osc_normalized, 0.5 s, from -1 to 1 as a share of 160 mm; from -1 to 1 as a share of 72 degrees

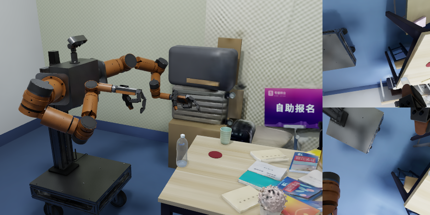R 542 -92 318, 0 0 -100, -96 28 0, 60, tips -95 -71 151, -109 -132 154, -87 -153 152, -37 -91 43, -19 -109 34. L 714 371 174, 8 -81 -58, 84 37 -41, 137, tips -93 51 165, -169 197 130, -146 221 126, -37 90 43, -19 109 35. Base. Head 0 49. Camera 1316 -1608 947, -34 87 -34, 93 37 0

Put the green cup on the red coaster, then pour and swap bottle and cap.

[0.000, 0.000, 0.000, 0.000, 0.000, 0.000, 0.20, 0.000, 0.000, 0.000, 0.000, 0.000, 0.000, 0.000, 0.000, 0.000, 0.000, 0.000, 0.000, 0.000, 0.000, 0.000, 0.000, 0.000, 0.000, 0.000, 0.000, 0.000, -0.80, 0.000, 0.000, 0.000, 0.000, 0.000, 0.000, 0.000, 0.000, 0.000, 0.000, 0.000, 0.000, 0.000, 0.000, 0.000, 0.150, -0.021, 0.000, 0.000, 0.000]
